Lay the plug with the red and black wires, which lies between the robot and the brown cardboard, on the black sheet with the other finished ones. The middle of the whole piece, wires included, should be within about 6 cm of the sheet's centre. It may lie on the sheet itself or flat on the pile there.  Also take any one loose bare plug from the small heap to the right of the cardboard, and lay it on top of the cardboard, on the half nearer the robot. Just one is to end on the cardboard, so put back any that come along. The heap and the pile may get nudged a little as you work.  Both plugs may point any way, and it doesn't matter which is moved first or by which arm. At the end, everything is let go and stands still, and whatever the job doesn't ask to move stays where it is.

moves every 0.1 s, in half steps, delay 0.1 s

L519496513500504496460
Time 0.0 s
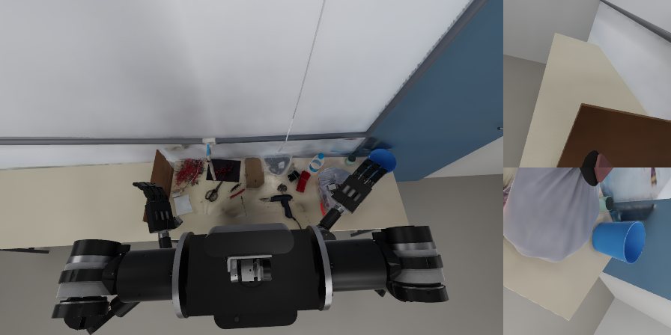C567 R621775340497536593600499503117e629770234 L379790309498583556581534452122e358759205

L537494528500508492460
L560488545499512486500
L577484558499516482500e537522522
L587482564499520480500e539522526
L591482564495522478500
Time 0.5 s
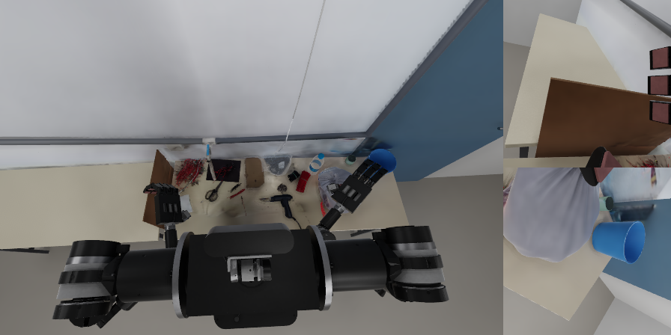C567 R621775340497536593600499503117e629770234 L395788320515583554578524442082e362762210

L594488551495530478500
L592498534495538478500
L584514510495546478500
L578524492495554480500
L563538473493558484500
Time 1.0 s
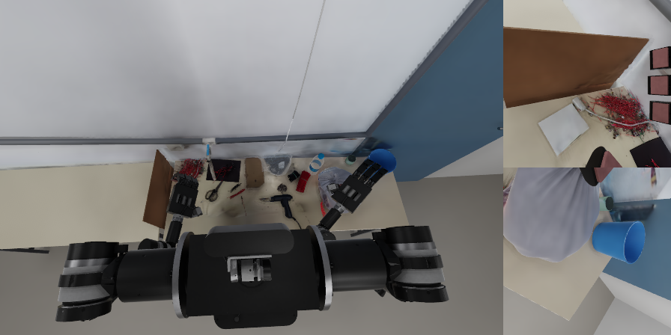C567 R621775340497536593600499503117e629770234 L422789328551578536554505416082e354762221

L552544462495560484500
L544550462495562488500
L542554466492562490500
L543554476488560489500
L545552484488560489500
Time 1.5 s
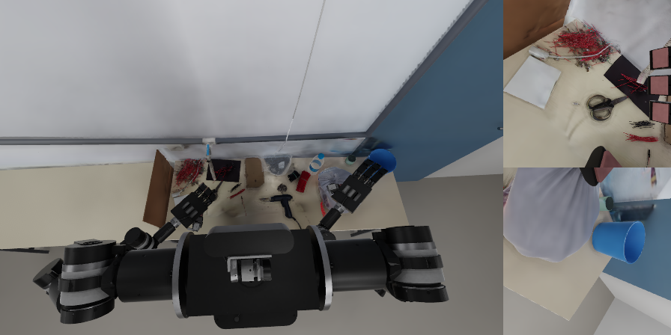C567 R621775340497536593600499503117e629770234 L439802318572569491495492400082e332750232

L548548496486560493500
L554548501482556497500
L561538513479544515500
L569532515474532533500
L577520520480524547500e611540605
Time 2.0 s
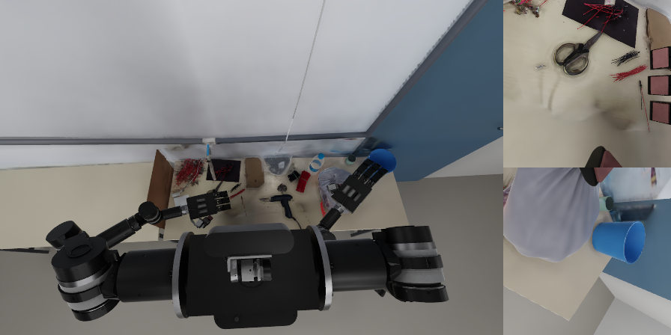C567 R621775340497536593600499503117e629770234 L454815315554562442449469420083e338750268

L587520524477518563500e663560598
L598518537476510579500e719562611
L604516549480502589500e764540623
L606514553486500585500e781506618
L600508537491506566500e752468586
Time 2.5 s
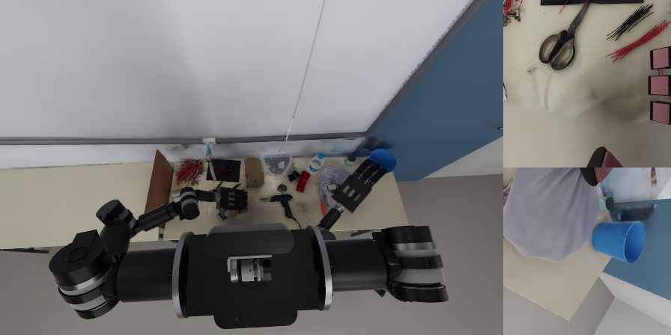C567 R621775340497536593600499503117e629770234 L474822320507566425472429435083e376756289

L569508515492508540500
L544508506495506524500
L520504503499502512500e560490495
L506498500e521506485
hold
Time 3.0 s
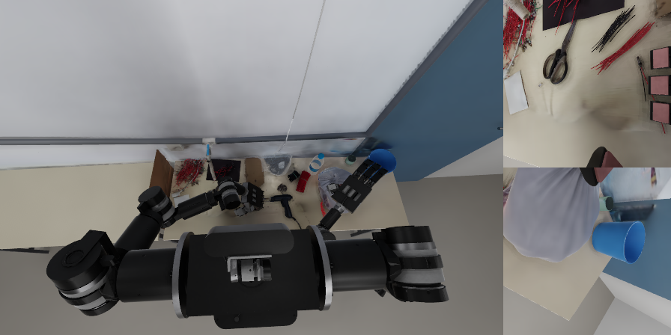C567 R621775340497536593600499503117e629770234 L484824323490563423486422438083e409751299

hold
hold
L488500499500496500500
L476500499500492500500
L474502501502492500500e490526465
L474502501502492500500e496532456
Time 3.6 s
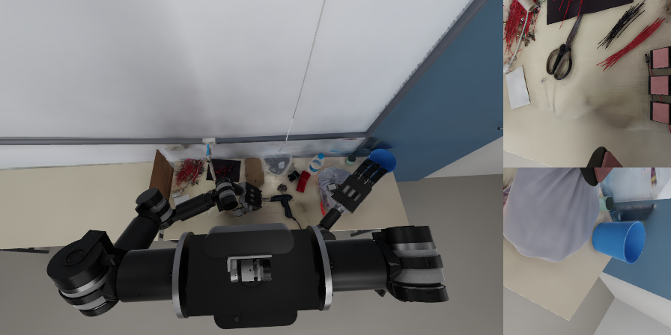C567 R621775340497536593600499503117e629770234 L481824323493563423488423438082e407753297

L486510495500494500500
L494518498
L498512498e509510480
Le511508483
hold
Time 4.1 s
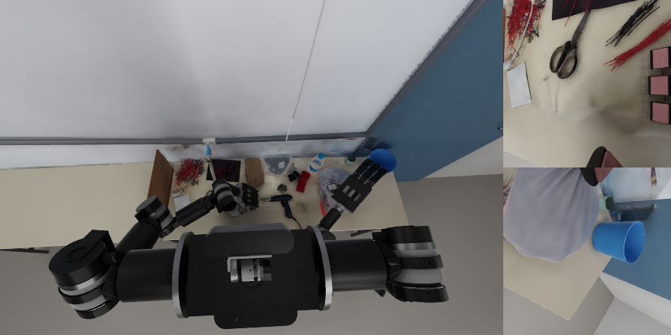C567 R621775340497536593600499503117e629770234 L478826322495564423490423437082e408757290

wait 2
L500502500
L498504502
L498504502e515508479
L500504500e521510473
L504502496
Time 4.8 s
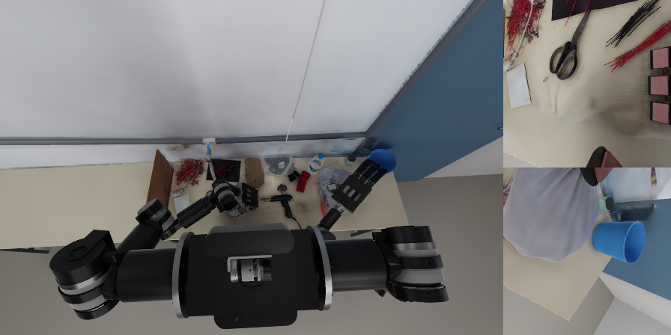C567 R621775340497536593600499503117e629770234 L478827323495564423490423437082e410759287

L500504500
L500504500
L500504500e511504486
L500506500e513504485
L502504498
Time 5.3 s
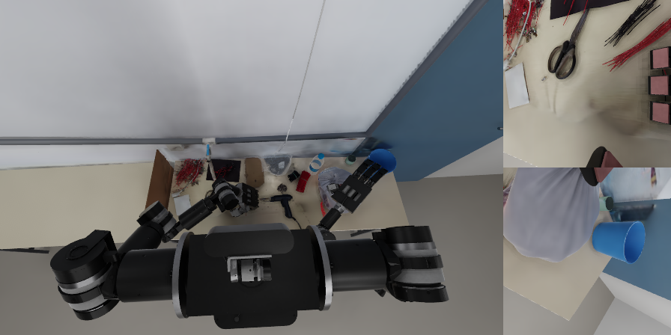C567 R621775340497536593600499503117e629770234 L478828323495564423490423437082e412759285

L500502500
L500504500
L500506500
L498506502
L500500500
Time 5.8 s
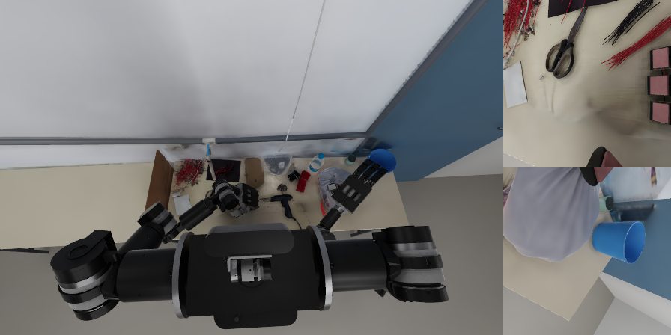C567 R621775340497536593600499503117e629770234 L478829323495564423490423437082e413760284

L500500500
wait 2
L500502500
L500504500
L509502478500478506500
L518498457499456514500
L526496455495446518500
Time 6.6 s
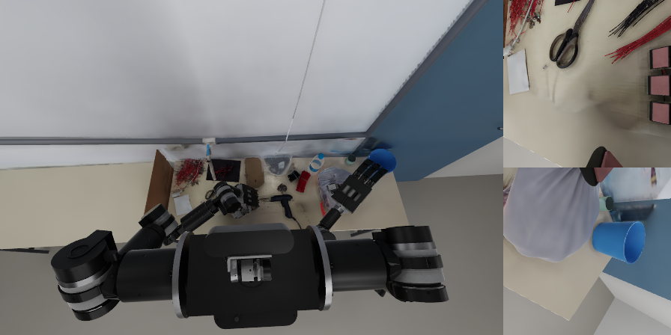C567 R621775340497536593600499503117e629770234 L480829320503564423502423437082e415760281

L530496461493438520500
L523498475495438514500
L517500483496438506500
L510500490498436502500e492506496
L506500498500436502500e476508507
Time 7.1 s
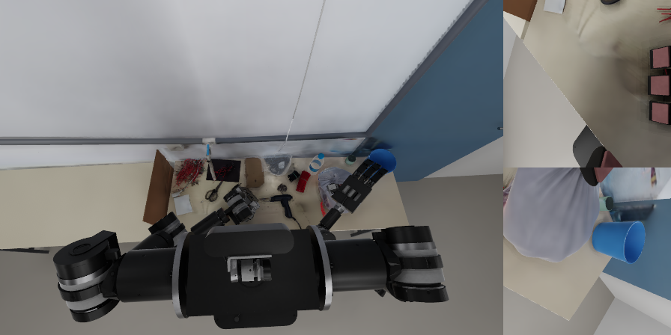C567 R621775340497536593600499503117e629770234 L486828312543561434546422458082e425760273

L496502508502448502500
L496502508500458500500
L488484495504490498500
L483462487508520494500e447510521
L475472477511544488500e425514520
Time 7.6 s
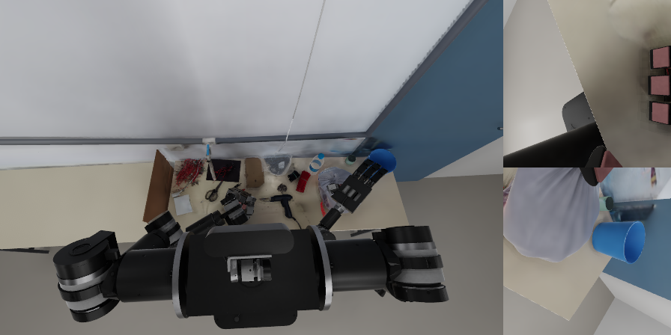C567 R621775340497536593600499503117e629770234 L485824310562561451555421471082e414763275

L461488476517564487500
L457500478513566485500
L453506484511566485500
L450506496509564484500e431510487
L448506503505566484500e439504487
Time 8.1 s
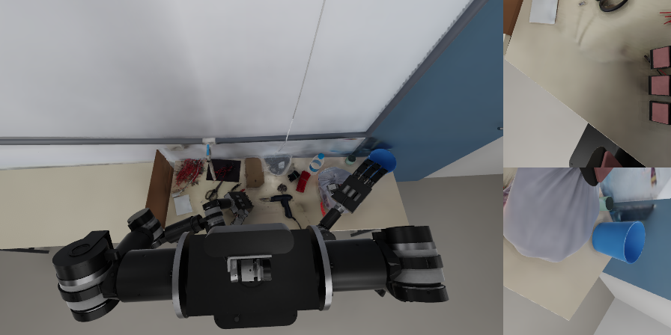C567 R621775340497536593600499503117e629770234 L473823306528563427510423437083e392765279

L454506508501564480500
L449506522501564480500
L450506534497564482500e458472548
L456506540495564484500e490472548
L472504535493552486500
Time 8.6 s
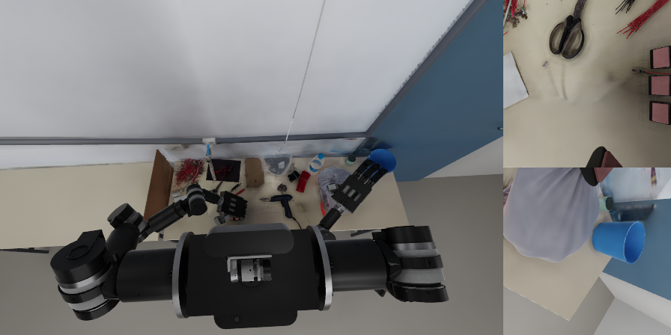C567 R621775340497536593600499503117e629770234 L460825312487561422456426450082e379761286

L478502533492540490500
L489500517496520494500e517492515
L498498504e512506493
hold
hold
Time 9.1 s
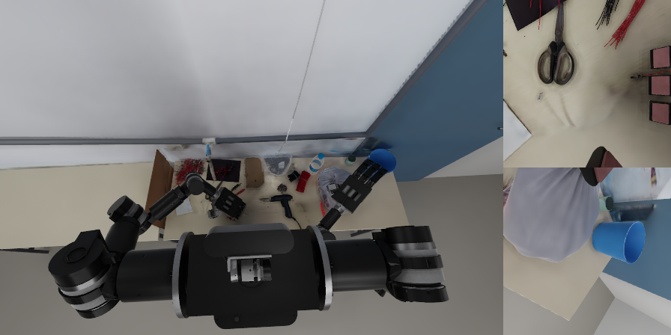C567 R621775340497536593600499503117e629770234 L458825316477559423444427461082e380757292

hold
L492506498500492500500
L484512495500486500500
L484514495500488500500
L488512497500490500500e504518468
L494510498e513516475
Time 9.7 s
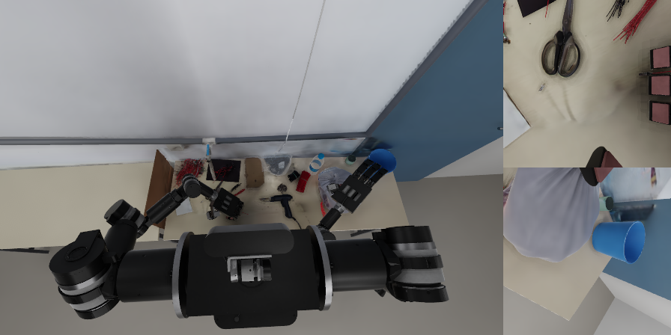C567 R621775340497536593600499503117e629770234 L455828316483559421447427456082e377759289

L502510496
L502510500
L500508500
L500508500
L500508500
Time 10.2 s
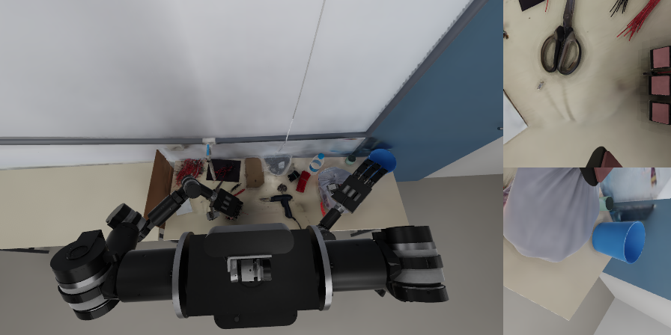C567 R621775340497536593600499503117e629770234 L455830316484559421448427456082e379761285

L500504498e510506492
Le510506492
hold
hold
hold
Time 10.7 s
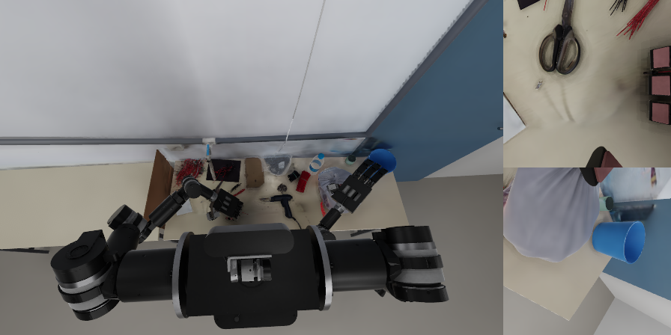C567 R621775340497536593600499503117e629770234 L455831315484559421448427456082e380762284

hold
L500502500
L500504500
L500506500
hold
L500502500
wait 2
L500498500
L500496500
hold
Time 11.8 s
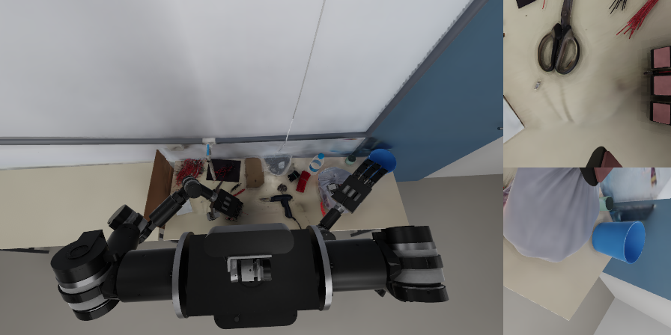C567 R621775340497536593600499503117e629770234 L455832315484559421448427456082e381762284

hold
hold
L506504498500500500495
L512508497500500500495
L514508495500500500495
L516508493500500500495
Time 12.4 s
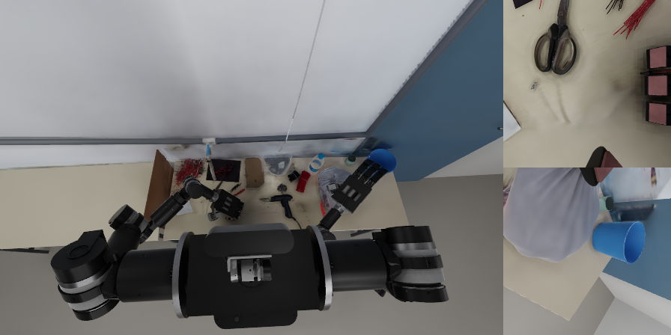C567 R621775340497536593600499503117e629770234 L457833315484559421448427455071e382762284

L516510493500500500496
L516512495500500500495
L508508496e518504493
Le512504493
hold
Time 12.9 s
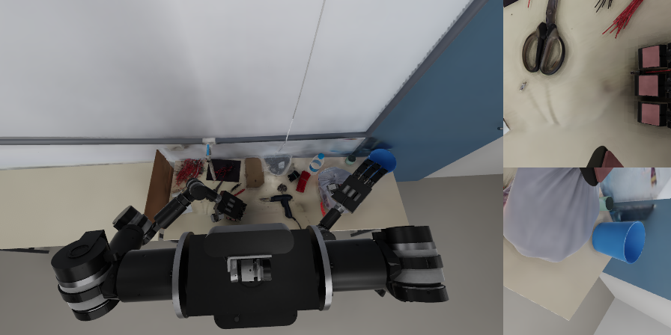C567 R621775340497536593600499503117e629770234 L459835314484560421448427455066e385763283

hold
hold
L504504498500500500495
L508508496498500500495
L510512496496500494495
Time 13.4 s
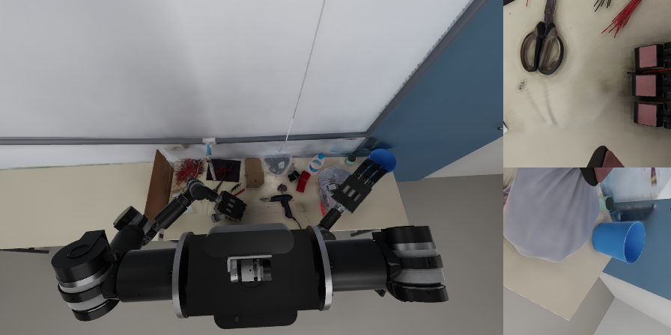C567 R621775340497536593600499503117e629770234 L460835314485559421448427455061e386763282

L510514498497500488495
L506512496496500490495
L504510496496500492495
L504508498496500492500
L502506498496500492500
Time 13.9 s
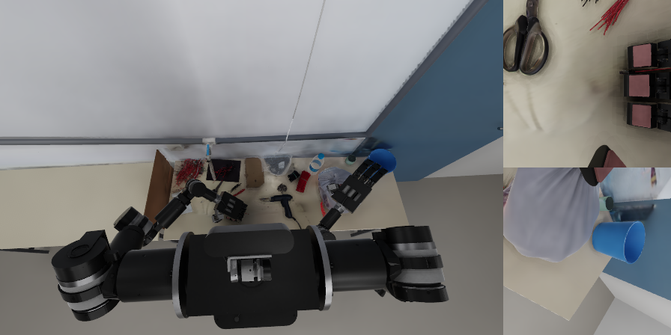C567 R621775340497536593600499503117e629770234 L462839313490558419441431458051e386763282

hold
hold
hold
hold
L502504498496498496495
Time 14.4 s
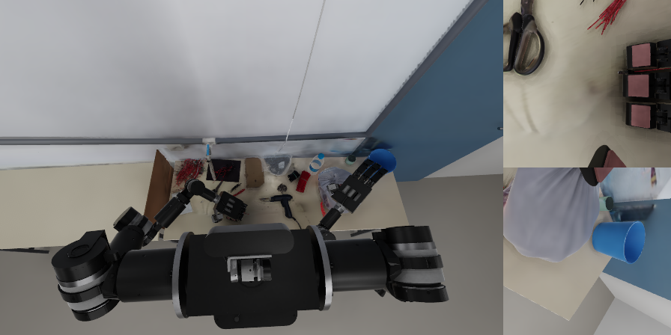C567 R621775340497536593600499503117e629770234 L462839313491558419439432459051e386763282

L504506498494498490495
L506508498495500486495
L508512496493500484495
L510512496493498484495
L510510496493498486495
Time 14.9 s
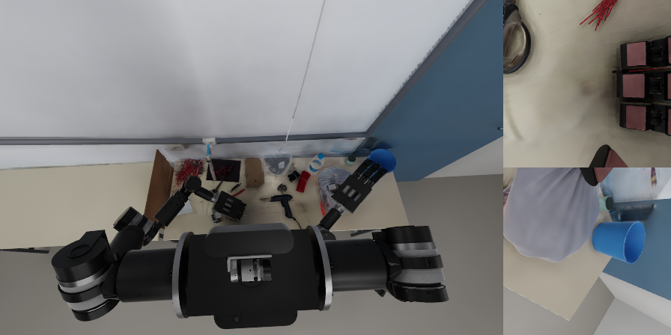C567 R621775340497536593600499503117e629770234 L464842313499554416431439462034e387763283

L508508496494500490496
L508506498496500492495
L504502498498500494500
hold
hold
